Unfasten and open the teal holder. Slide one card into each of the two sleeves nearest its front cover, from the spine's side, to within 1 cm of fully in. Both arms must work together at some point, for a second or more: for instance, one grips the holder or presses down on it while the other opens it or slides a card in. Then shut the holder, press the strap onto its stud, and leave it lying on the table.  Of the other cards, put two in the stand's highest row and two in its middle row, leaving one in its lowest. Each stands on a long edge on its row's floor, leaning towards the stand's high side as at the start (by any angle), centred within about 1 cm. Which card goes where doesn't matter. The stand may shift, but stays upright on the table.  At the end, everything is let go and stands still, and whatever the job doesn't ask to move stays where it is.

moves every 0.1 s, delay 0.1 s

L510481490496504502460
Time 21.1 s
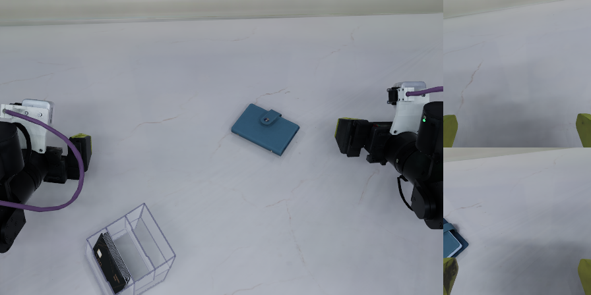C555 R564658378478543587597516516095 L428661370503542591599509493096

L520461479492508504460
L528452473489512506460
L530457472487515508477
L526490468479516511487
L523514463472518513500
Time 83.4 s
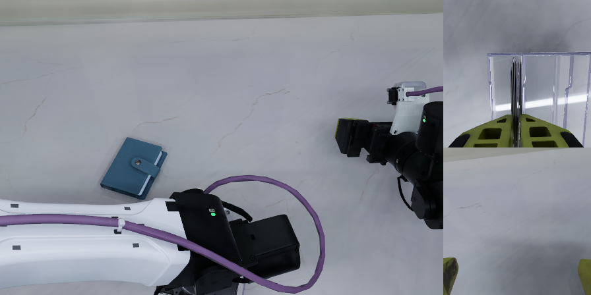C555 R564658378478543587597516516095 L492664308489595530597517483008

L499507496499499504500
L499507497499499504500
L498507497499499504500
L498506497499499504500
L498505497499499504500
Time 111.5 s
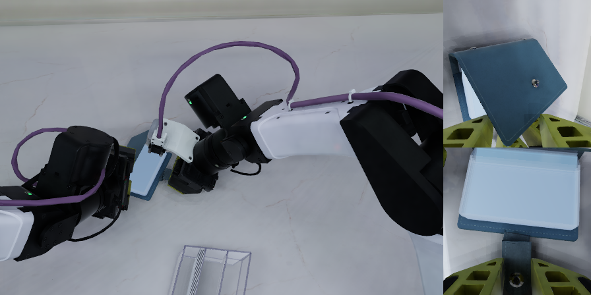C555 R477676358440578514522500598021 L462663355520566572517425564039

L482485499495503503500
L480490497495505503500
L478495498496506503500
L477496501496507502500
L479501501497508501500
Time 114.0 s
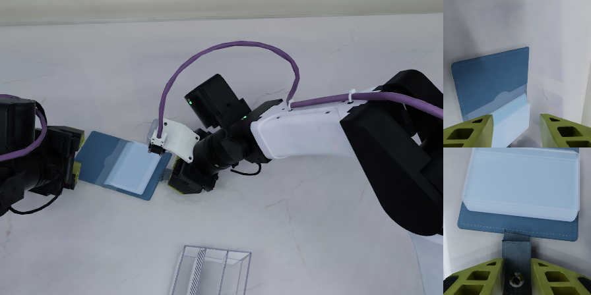C555 R477676358439578513522500598021 L440663362519570569520428567039

L502499500
hold
hold
L509501505492500502500
L518502510484500505500
L525502514478500507500
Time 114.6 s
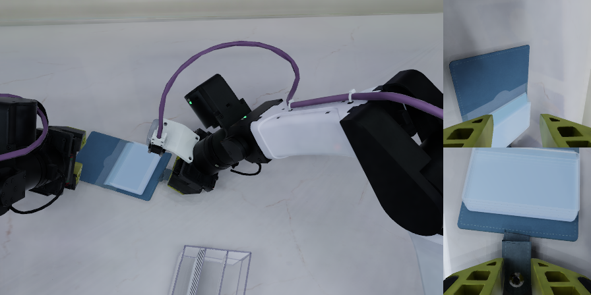C555 R477676358439578513521500598021 L442664363520572567521430568039

L522501512477497508500
L509507501479495508500
L502515492481494508500
L499518488485494507500
L500516491488494506500
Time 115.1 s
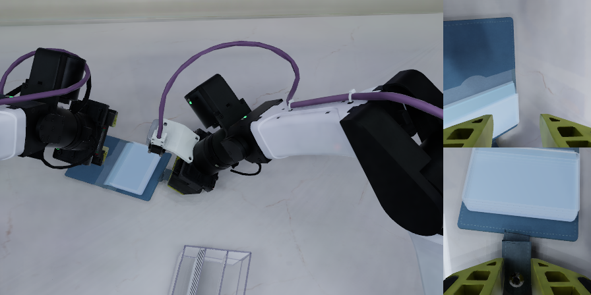C555 R477676358439578513521500598021 L452663369519584552528445579039

L500512495493494504500
L498508498496494503500
L498507498498495502500
L498508498500495502500
L499510498500496502500
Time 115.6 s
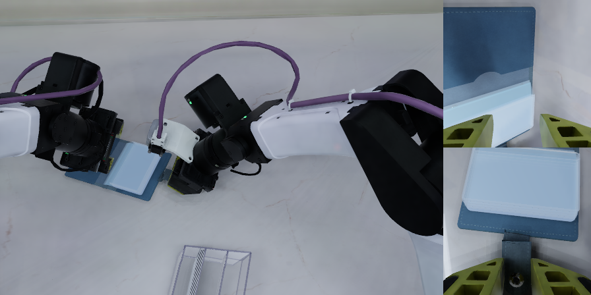C555 R477676358439578513521500598021 L453667368517587547528450582039

L498510497500496502500
L496507499499496502500
L496505499499495502500
L496504499499495502500
L495504499498496502500
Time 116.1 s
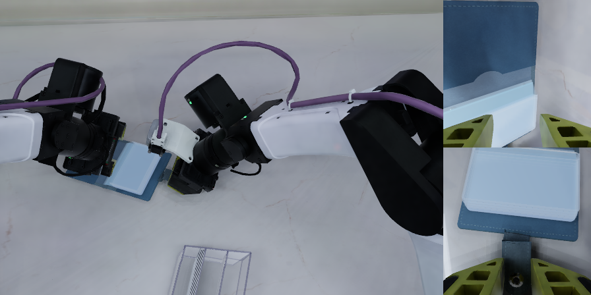C555 R477676358439578513521500598021 L454669368517586548527449582039

L495505498498496503500
L496505498498497502500
L497503498499497502500
L498501498
L498501498
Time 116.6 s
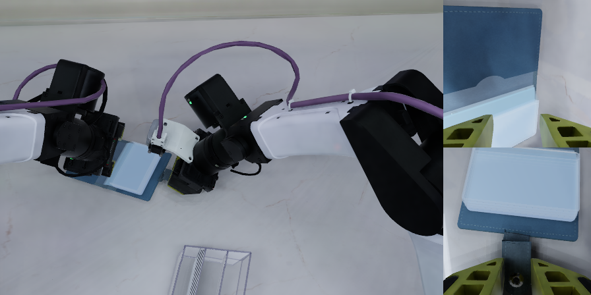C555 R477676358439578513521500598021 L453670368514587548525450583039

L499501498
L499501498
L500501497
L500501497
L500501498
hold
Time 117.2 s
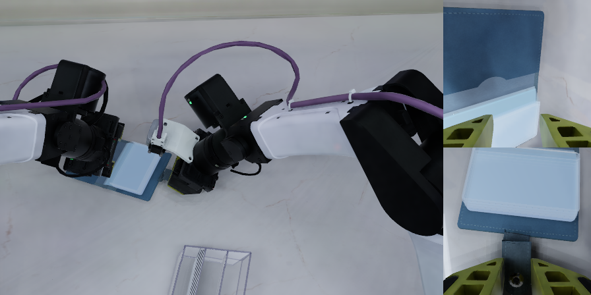C555 R477676358439578513521500598021 L453670368513587548525450583039

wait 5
L500503501499501500500
L501506502498501501500
L501507502
L501508504498502501500
L502506506499502501500
L502505508
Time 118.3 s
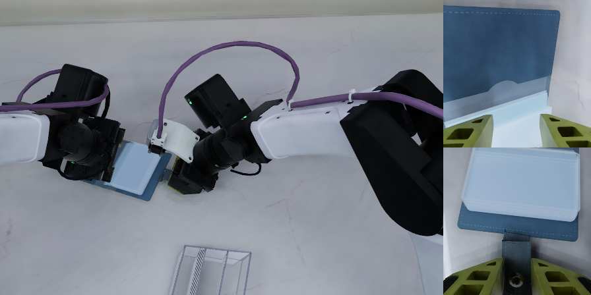C555 R477676358439578513521500598021 L453673366512589545526454585039

L505503508500503501500
L507500508
L507497508501503499500
L507496508501503499500
L507497508501503499500
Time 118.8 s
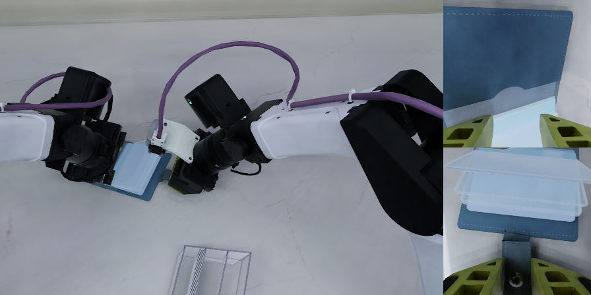C555 R477676358439578513521500598021 L452675366511590543526456586039

L507496508501503499500
L506496508502503499500
L506496507502503499500
L506496506502503499500
L505497505
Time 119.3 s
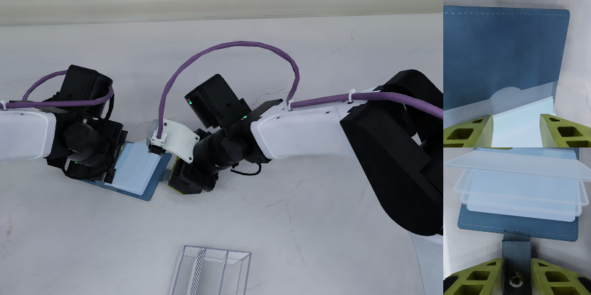C555 R477676358439578513521500598021 L453675367511590543527456586039

L503497504
L502498503
L502498503
L502498502
L501498502
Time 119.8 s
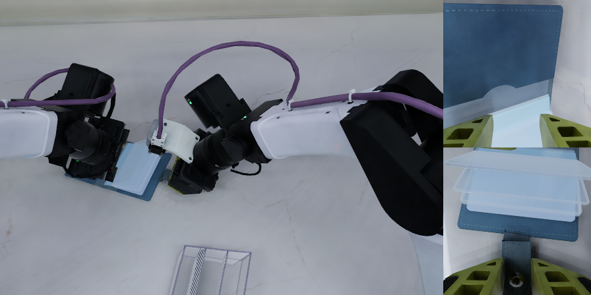C555 R477676358439578513521500598021 L454675368511589543529455585039

L501499502
hold
hold
hold
hold
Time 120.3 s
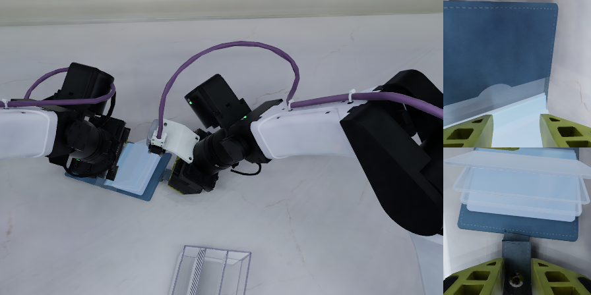C555 R477676358439578513521500598021 L454674368512589544528454584039

R499500500500500501514
R499500500500500500511
R500500500500500500507
hold
hold
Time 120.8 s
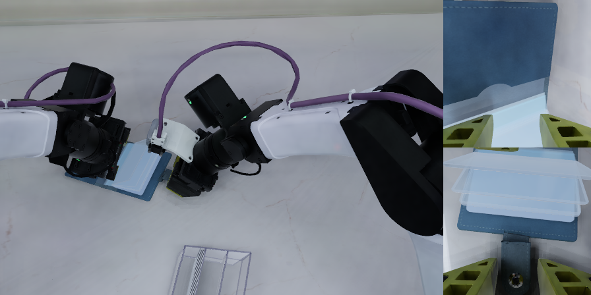C555 R477676358439578513522500598032 L454674368512589544528454584039

hold
R500492499
R500483499
R494476498503503506500
R488470497505507512500
R486476497507511518500
R485485500508514521500
R487493506507513518500
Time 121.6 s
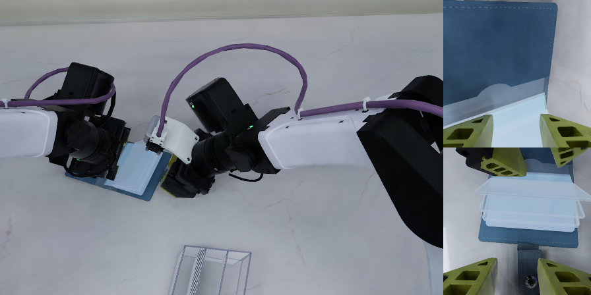C555 R475670355432571518526500596032 L454674368512589544528454584039

R488492511507512515500
R486489515508510513500
R489493512507508510500
R494499509505506506500
R498504507503504502500
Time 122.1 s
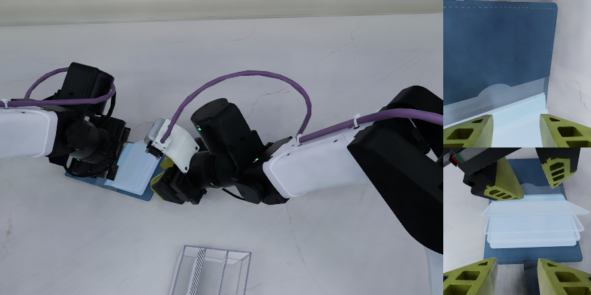C555 R471668355424559529536500593032 L454674368512589544528454584039

R500507507502504500500
R501509506501503499500
R502509505501503499500
R502510504
R502510503
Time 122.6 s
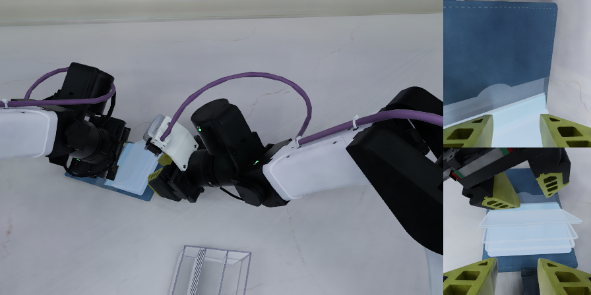C555 R471667356423556531537499593032 L454674368512589544528454584039

R502511501
R502509500
R501505500
hold
hold
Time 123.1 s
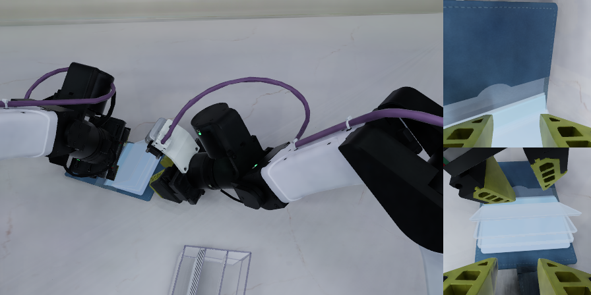C555 R471669357425557533539499592032 L454674368512589544528454584039

hold
R496494499501499501500
R492489498502498502500
R488489500502498502500
R485489502502498503500
R484490506502499503500
R483491509502499503500
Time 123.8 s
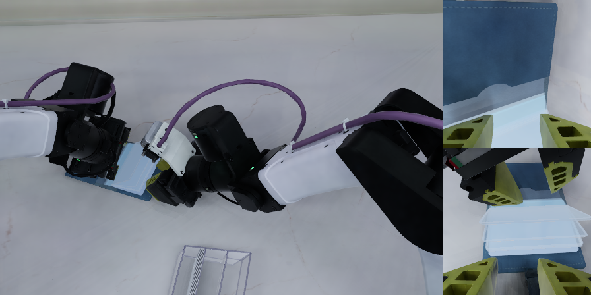C555 R469669355424557532537499593032 L454674368512589544528454584039

R484491509502499503500
R486492509501499503500
R488492508
R488493507
R488494506
